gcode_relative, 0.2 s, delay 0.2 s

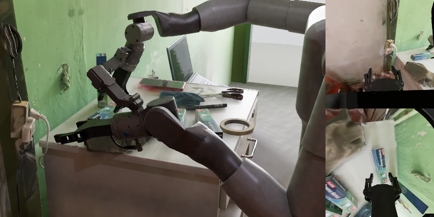R 650 -136 71, 43 0 -90, 89 -19 42, 59. L 570 226 146, 94 -13 -30, -14 -99 0, 72. Camera 76 1012 572, 30 -88 -38, -94 -33 0

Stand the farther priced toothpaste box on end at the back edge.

T1 G91 G1 X1.6 Y3.1 Z0.1 A-1.2 B0.4 C0.9 S60.0
